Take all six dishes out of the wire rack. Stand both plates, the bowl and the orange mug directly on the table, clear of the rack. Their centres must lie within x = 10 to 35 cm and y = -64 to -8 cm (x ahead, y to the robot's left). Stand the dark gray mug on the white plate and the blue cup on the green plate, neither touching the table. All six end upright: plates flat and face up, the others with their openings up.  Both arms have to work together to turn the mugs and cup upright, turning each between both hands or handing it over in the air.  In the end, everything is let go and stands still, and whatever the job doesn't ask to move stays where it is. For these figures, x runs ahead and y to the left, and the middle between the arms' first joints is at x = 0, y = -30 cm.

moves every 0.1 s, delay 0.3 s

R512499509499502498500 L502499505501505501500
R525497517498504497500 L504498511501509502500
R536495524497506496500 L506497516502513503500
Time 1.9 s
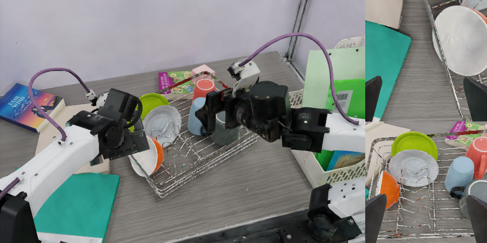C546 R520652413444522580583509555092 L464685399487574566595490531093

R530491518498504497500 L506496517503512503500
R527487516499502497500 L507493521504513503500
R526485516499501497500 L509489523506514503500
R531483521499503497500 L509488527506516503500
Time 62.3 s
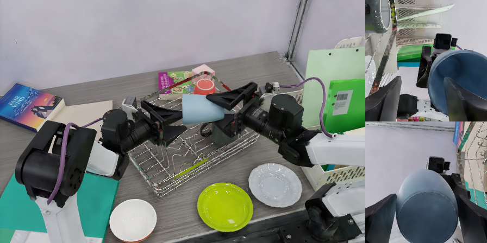C546 R522662423426504567510599504068 L506673421574502567498400505048

L503494505
L501494505
L500494505
L500495504
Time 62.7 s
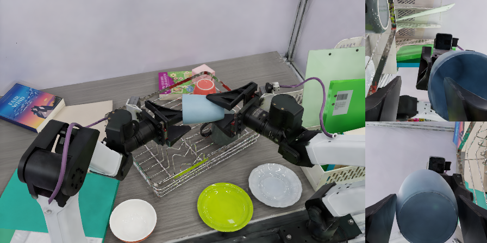C546 R522662423426504567510599504068 L508673421574502568498400505048

L500495504
L500496504
L500498502
hold
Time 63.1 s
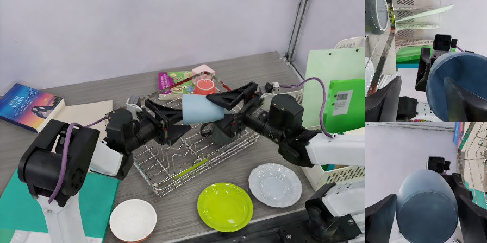C546 R522662423426504567510599504068 L508673421573501568498400505048

hold
hold
L500501500499500500460
L500501500499500500460
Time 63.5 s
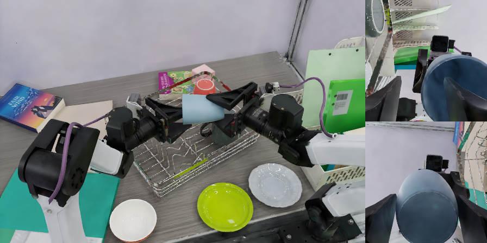C546 R522662423426504567510599504068 L508672422573500568497400503048

L500501500500500500464
L500501500499500500492
L500501500499500500495
hold
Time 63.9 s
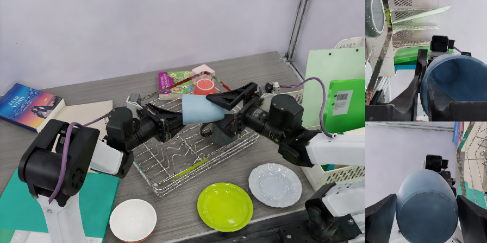C546 R522662423426505567510599504068 L508672422573500568497400503007

hold
R501499500500500500526
R500499500500499500526
R500499500500499500524
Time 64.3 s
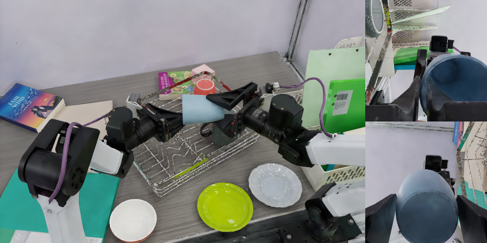C546 R522662423426505567510599504068 L508671422573500568497400503006

hold
L500497500
L500496500
L500496500
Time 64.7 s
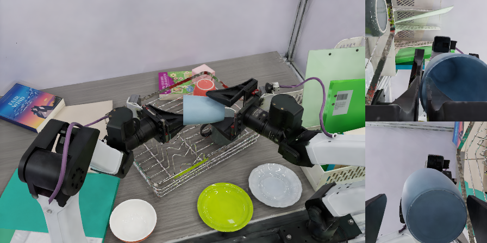C546 R521662423426505567510599504093 L508673422573502568498400506005

R514500493500500499500 L500497500
R527501486 L500497500
R531502484 L500497500
R525511492500499492500 L490500499502500502497
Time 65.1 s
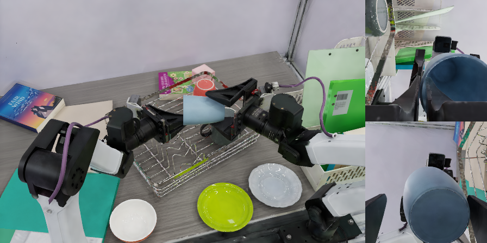C546 R521662422425504566510599504093 L508673422573502568498400506005

R514521502498497486500 L479505498501500505497
R505526517499496478500 L483509493502502512497
R498525525500495474500 L489508486504504517497
R493525529501494471500 L503506477507508522497
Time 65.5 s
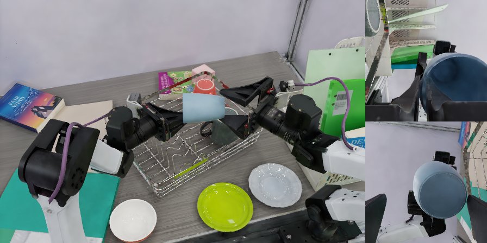C546 R530657420426501567511599510093 L508671422574500568497400503005

R492528529501494470500 L511503472509510525497
R494530528501494469500 L515506472509511527497
R496528527502494469500 L517507473508511528497
R498526529503494469492 L516507475509510528497
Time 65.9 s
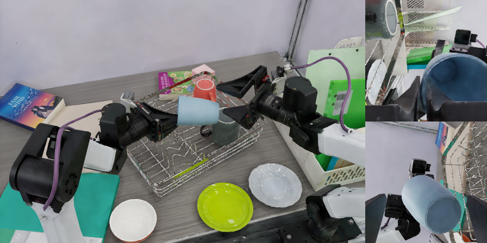C546 R528661430426518564533594512093 L505673421574509567513401499005

R499528529503495468492 L513508476509509528497
R501530529502496468494 L511509477509508529497
R502531529502496467500 L510509478509508529497
R503531530502497467500 L508507478509508529497
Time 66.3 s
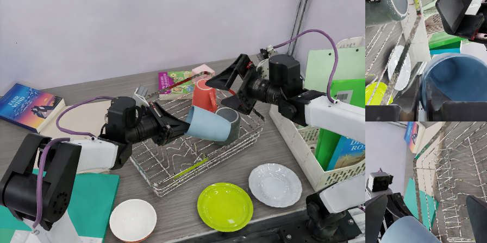C546 R525662439428532562553583519088 L511675414577521561533406491005

R504531530502497467500 L507506478509508529497
R503531529501497467500 L506506478509507529497
R502530527501497466500 L506506478510507528497
R502530526501497466500 L505506478510507528497
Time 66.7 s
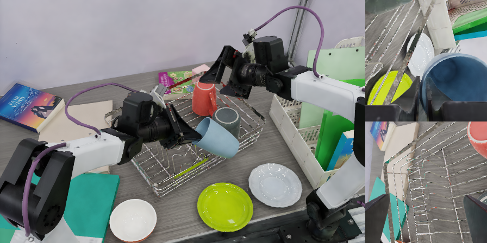C546 R523665450435546561571565526085 L516678408575536556554419480005

R504530525501497466500 L504505479510507528497
R506530525501498466500 L503502480510507528497
R507529526502498466500 L503502482510507528497
R507529526502498465500 L502506482509507529497
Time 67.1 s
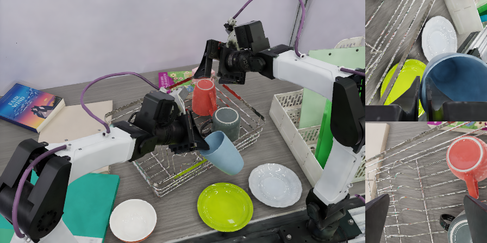C546 R520668461447559561585542533085 L521682402568550553571437469005

R507528525501497465500 L501512482508506530497
R509524515500499473500 L500518483507505530497
R512521503498500481500 L499520483507505530497
R514518493496501487500 L497520485507505528497
